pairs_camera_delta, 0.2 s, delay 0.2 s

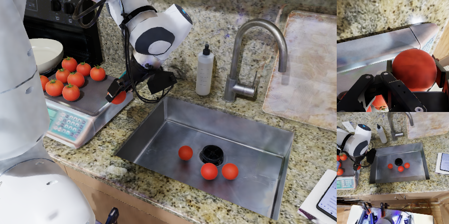R -171 -52 883, -61 58 54, -45 30 -84, 58. Camera 825, 0 -77 -63

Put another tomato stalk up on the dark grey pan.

position x=-91 y=-62 z=+70 rotation rx=+22.6 ry=-21.9 rz=+13.7 grip=-40
